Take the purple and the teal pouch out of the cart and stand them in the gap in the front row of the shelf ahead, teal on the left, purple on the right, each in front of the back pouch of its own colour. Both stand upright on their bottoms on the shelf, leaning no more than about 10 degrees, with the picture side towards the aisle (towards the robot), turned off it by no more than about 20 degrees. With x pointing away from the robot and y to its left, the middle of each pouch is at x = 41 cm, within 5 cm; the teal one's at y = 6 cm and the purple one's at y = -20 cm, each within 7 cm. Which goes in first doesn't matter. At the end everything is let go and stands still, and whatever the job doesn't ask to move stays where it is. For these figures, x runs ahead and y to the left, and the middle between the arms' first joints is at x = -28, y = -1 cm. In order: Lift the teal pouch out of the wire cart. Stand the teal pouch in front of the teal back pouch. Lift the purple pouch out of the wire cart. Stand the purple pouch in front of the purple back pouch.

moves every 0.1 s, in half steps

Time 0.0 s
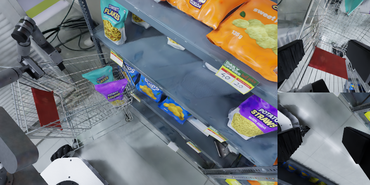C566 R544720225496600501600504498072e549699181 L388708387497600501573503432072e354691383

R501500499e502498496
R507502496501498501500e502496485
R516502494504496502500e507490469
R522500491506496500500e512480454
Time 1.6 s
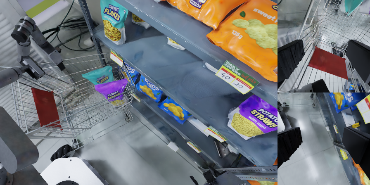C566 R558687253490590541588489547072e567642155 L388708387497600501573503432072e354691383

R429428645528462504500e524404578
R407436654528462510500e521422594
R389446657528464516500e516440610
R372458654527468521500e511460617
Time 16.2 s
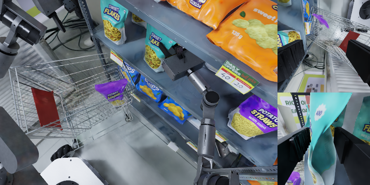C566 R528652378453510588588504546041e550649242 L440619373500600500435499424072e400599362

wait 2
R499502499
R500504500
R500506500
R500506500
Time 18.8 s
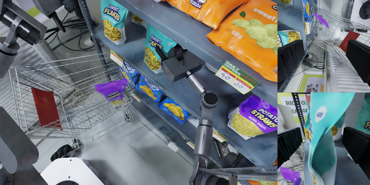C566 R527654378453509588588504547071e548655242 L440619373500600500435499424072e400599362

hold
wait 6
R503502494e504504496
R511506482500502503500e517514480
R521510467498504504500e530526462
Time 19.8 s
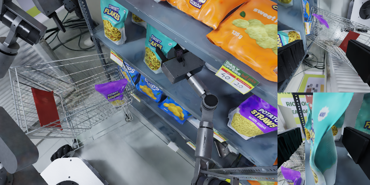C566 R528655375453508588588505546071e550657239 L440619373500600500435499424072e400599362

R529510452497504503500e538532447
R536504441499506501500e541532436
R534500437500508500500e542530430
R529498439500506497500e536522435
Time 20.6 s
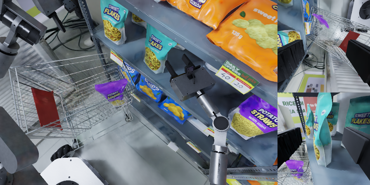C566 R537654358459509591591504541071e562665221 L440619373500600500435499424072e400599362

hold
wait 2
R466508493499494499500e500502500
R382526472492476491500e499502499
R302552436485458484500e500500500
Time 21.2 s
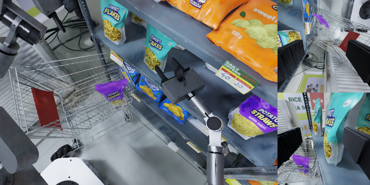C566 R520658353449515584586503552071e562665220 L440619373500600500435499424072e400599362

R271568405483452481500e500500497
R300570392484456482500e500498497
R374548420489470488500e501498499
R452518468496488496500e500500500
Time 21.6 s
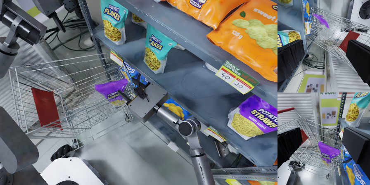C566 R485670335430529566569501572071e562665220 L440619373500600500435499424072e400599362

R493502495
hold
hold
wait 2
L504510502501498501500e504506502
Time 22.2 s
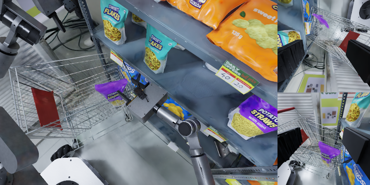C566 R485670335430529566569500573071e562665220 L440619373500600500435500424072e400601362

L518534505501492501500e514526506
L538568509501484504500e525550513
L552600512503478506500e532574514
L560630513505472506500e536598519
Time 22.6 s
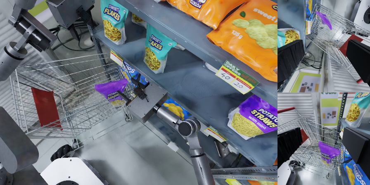C566 R485670335430529566569500573071e562665220 L449635375497600502447500415072e405612364

L562654509504468504500e532620520
L555672504503464503500e525636518
L545684497501462501500e513648515
L532688487499460499500e498652510
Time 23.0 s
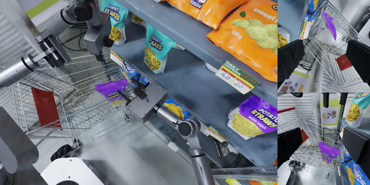C566 R485670335430529566569500573071e562665220 L461671375496600504473502404072e409640367

L518686481497460497500e486650505
L505676476496460498500e473642497
L494658476494462497500e466626493
L486636475494466497500e461610490
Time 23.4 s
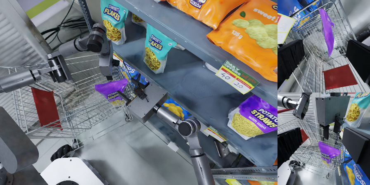C566 R485670335430529566569500573071e562665220 L462705370499600500503500400072e405667367

L481610476496470498500e461590490
L484578482496478498500e468564491
L489546491499488499500e479538495
L494518497e490516498
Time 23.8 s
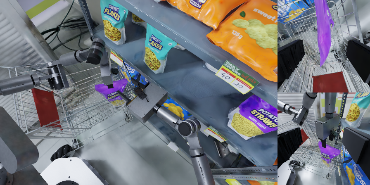C566 R485670335430529566569500573071e562665220 L460719367500600498516498401072e399680365

L499504499
hold
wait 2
L503542500497498500500e490520492
L504620499e471558477
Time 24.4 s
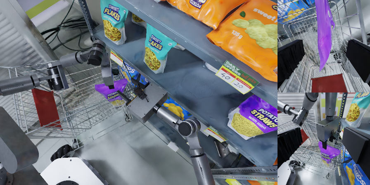C566 R485670335430529566569500573071e562665220 L461726368502600498518497402072e398682364

L496638496500496503500e467564473
L489574494e481534485
L496516498
hold
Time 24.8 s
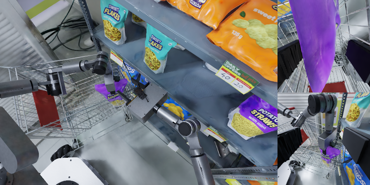C566 R485670335430529566569500573071e562665220 L460740367500600497519497402072e394689362

hold
hold
L500500500500500500460
L500500500500500500460
L500500500500500500460
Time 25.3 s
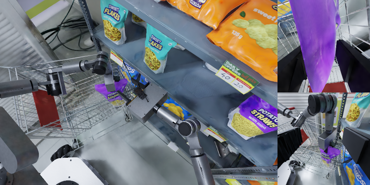C566 R485670335430529566569500573071e562665220 L460740367500600497519497402029e394689361

L500500500500502500465
L500500500500500500480
L500500500500498500483
L499500501500498500483
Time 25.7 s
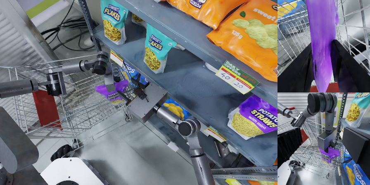C566 R485670335430529566569500573071e562665220 L461739366501600496518496402018e394689361

L499500501500500500483
L500480500
L499460499
L499426499
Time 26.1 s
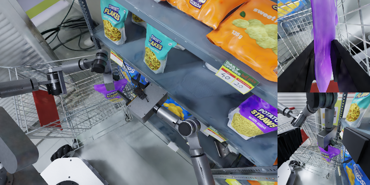C566 R485670335430529566569500573071e562665220 L459734366499600497519497402017e396687362

L499398499501500499490
L502386496
L502386496503500497490
L502388496503506497490
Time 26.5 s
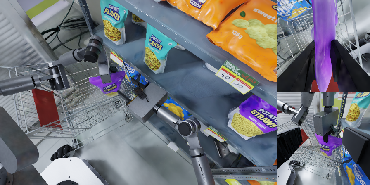C566 R485670335430529566569500573071e562665220 L458711366500600499519499402017e402677364

L502386496501512499490
L502386496501516499490
L502386496500518497490
L500388494500526497490
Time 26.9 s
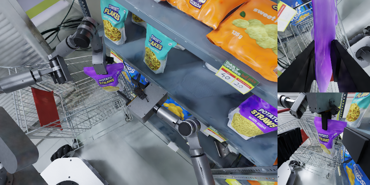C566 R485670335430529566569500573071e562665220 L458687365500600499506499400017e409662364

L500388494501534499490
L506388489500536500490
L511390485500536500490
L514390479500536497490
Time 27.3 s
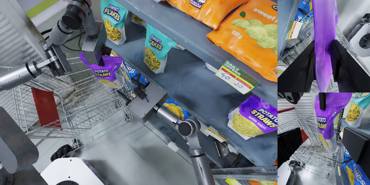C566 R485670335430529566569500573071e562665220 L459665363500600499479499402017e413642362

L517392477500536497490
L518392473501536499490
L517392474500536500490
L511434485501520499490
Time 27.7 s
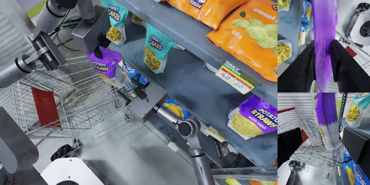C566 R485670335430529566569500573071e562665220 L462644357500600499455499411017e415621355

L502478496
hold
hold
hold
R484484515501502499500
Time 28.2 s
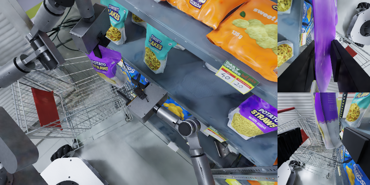C566 R485670335431529566569500572071e561664221 L462643357500600499454500411017e415619354

R470470530503502497500
R458458540506500497500
R452454546507498496500
R453454543507498496500
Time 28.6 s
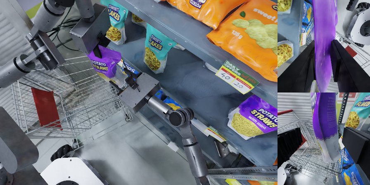C566 R476662344432528567569496572071e556661230 L462643357500600499454500411017e415619354

R457456542506500497500
R461464538
R466466531504500499500
R473474524
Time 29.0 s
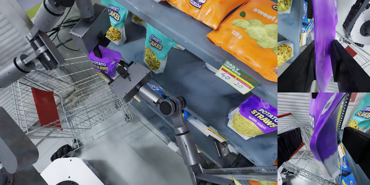C566 R469654351432527568569493572071e551657239 L462643357500600499454500411017e415619354

R478480520504500499500
R484486515
R490490509
R496494504
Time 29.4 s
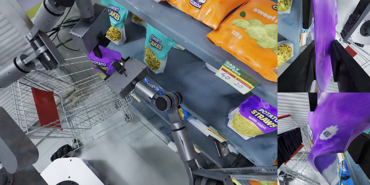C566 R466652354432526569569491572071e548656242 L462643357500600499454500411017e415619354

hold
hold
hold
R500500500500500500460
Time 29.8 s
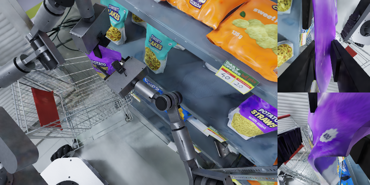C566 R466652354432526569569491571061e548656242 L462643357500600499454499411017e415619354

R500500500500500500460
R500500500500500500460
R499500499500500500460
R500500500500500500460
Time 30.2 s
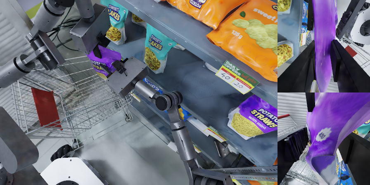C566 R467652354433526569570491571049e548656242 L462643357500600499453499412017e415619354

R500500500500500500460
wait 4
L500500500500500500540
L500500500500500500540
L500500500500500500539
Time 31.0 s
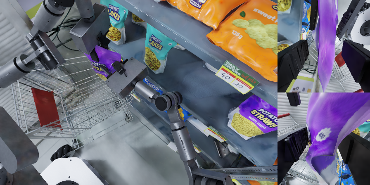C566 R466653354433527569569492571049e548656242 L462643357500600499454500411062e415619354

L500500500500500500516
hold
hold
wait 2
L478482509
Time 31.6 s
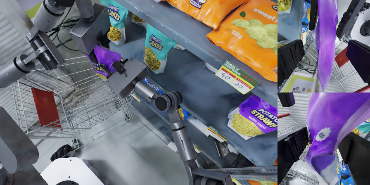C566 R466653354433527569569491571049e548656242 L461642357500600500454500411072e414619355

L457466518
L439452525
L431444528
L441452524
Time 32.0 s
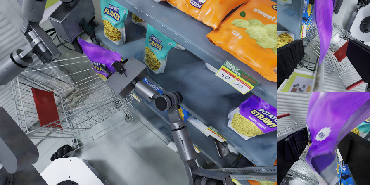C566 R466653354433527569569491571049e548656242 L449632362500600500454500411072e411616359

L455462519
L477480510e482484516
L494494503e488492511
hold
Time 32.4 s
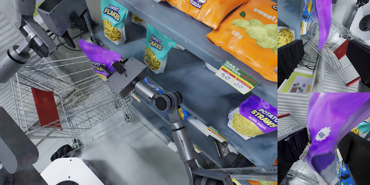C566 R466653354433527569569491571049e548656242 L444629364500600500454500411072e408613362

hold
hold
R511502498e506498495
R542504489499502501490e524498476
R583506479496506504490e545494451
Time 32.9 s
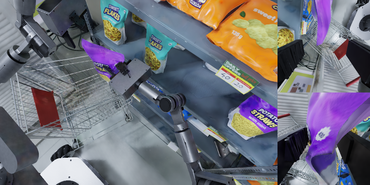C566 R472653352433527569570493571049e552655238 L444629364500600500454500411072e408613362

R621506466495510507490e563490427
R644504453495514510490e570488404
R659502440495516510490e571482387
R662496429495518510490e563476376
